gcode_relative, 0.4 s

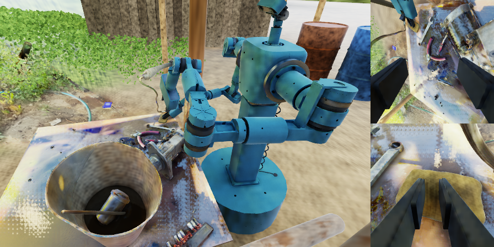R 487 -415 31, 77 -4 -63, -7 -100 -1, 16. L 471 -34 346, 15 -52 -84, -22 81 -54, 60. Camera 476 858 835, -9 -82 -56, -99 11 0

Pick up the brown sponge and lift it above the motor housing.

T1 G91 G1 X-22.4 Y0.3 Z12.0 A0.1 B8.7 C0.0 S55.8
T2 G91 G1 X0.0 Y0.0 Z0.0 A0.0 B0.0 C0.0 S59.8
